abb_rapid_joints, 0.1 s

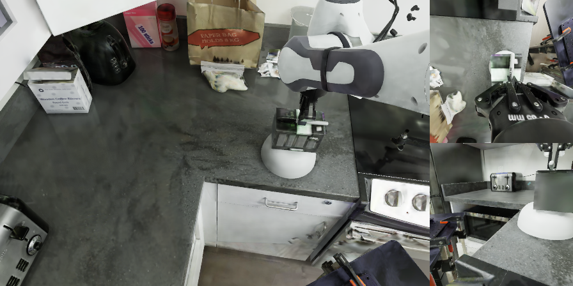R joints -4 5 -12 -121 1 124 -75, 530 -149 174, -4 -1 -100, -84 54 3, 10. Camera 136 301 836, 52 -25 -81, -43 -90 0
MoveAbsJ [-3.6,5.4,-12.1,-120.6,1.2,124.3,-75.2], vmax, fine, tool0;
g_MoveTo 10.2;

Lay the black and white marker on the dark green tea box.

MoveAbsJ [-3.8,5.9,-12.0,-121.1,2.4,126.9,-77.1], vmax, fine, tool0;
g_MoveTo 0.3;
